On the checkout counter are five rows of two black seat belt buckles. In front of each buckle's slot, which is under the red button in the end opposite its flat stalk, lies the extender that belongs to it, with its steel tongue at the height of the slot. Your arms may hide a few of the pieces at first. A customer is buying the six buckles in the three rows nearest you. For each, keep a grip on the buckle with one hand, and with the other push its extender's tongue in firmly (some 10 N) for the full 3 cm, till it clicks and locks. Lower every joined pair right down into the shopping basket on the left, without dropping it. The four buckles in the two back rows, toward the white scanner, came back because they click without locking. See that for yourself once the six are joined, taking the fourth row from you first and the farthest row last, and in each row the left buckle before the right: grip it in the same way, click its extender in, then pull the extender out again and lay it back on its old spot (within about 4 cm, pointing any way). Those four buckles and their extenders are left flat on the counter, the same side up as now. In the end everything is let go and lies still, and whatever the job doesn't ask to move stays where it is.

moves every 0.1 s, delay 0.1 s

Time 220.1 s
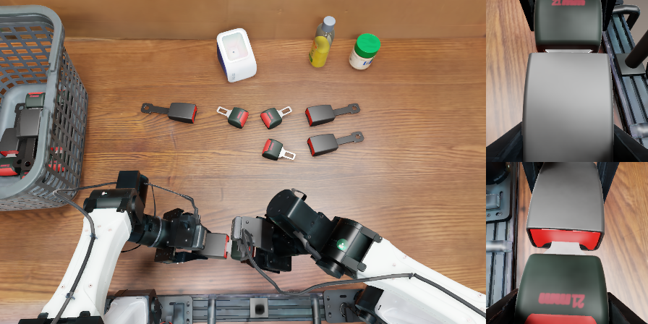C569 R507685268436577497507509599051 L487689271580559486488493401049

R477474492499493514490 L528462502499498473490
R477474492499493514490 L528463502499498473490
R481480493499494511490 L523469502499498478490
R485484493499495509490 L520475501499499482490
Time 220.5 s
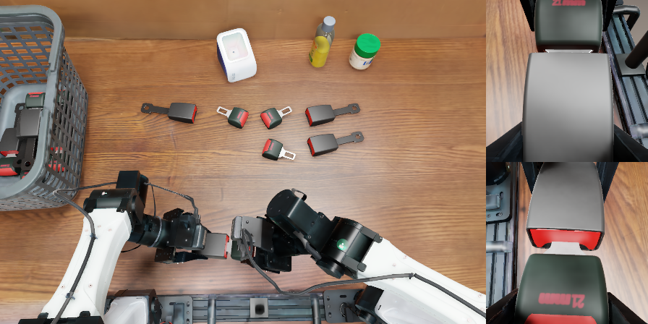C569 R507685268436577497507509599051 L487689271580559486488493401049

R487487494499496508490 L518478501500499484490
R489490495499496507490 L515481501500499486490
R490492495499496506490 L514484501500499488490
R492494495499497505490 L512486501500500490490
R493496496499497504490 L510488501500500492490
R495498496499498503490 L508491501500500493490
R497500496499498502490 L507493501500500495490
R496500496 L507493500500500495490
R496499496499498502490 L507493500500500495490
R496499496499498502490 L507493500501500495490
R496499496499498502490 L507493500501501495490
R496499496499498502490 L507493500501501495490
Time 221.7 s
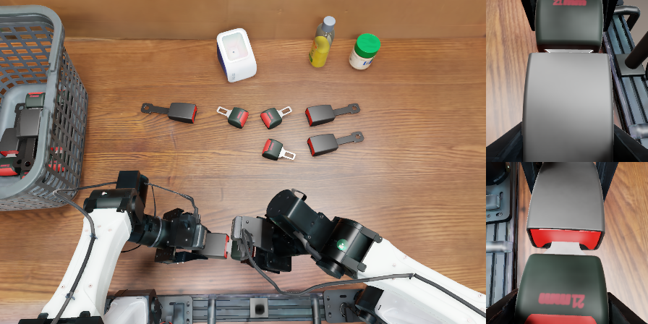C569 R507685268436577498507509599051 L487689271580559486489492401049

R496499497499498502490 L507493501501501495490
R496499497499498502490 L507493501501500495490
R496499497499498502490 L507493501501500495490
R500503498499500500490 L501500500501501500490
R504506499499501497490 L495507499501502505490
R509510500499502495490 L488513499501503511490
R513514501499503492490 L481519499502503516490
R518519502499504490490 L475524499502504520490
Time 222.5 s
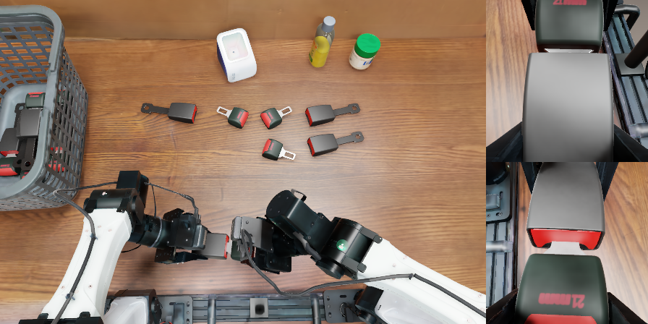C569 R507685268436577498507509599051 L486689271579559486488492401049

R521521502499505489490 L471526498501504523490
R522523502499505488490 L468528499501504524490
R521522502499505489490 L469527499501504524490
R516518503499504492490 L476519501502503517490
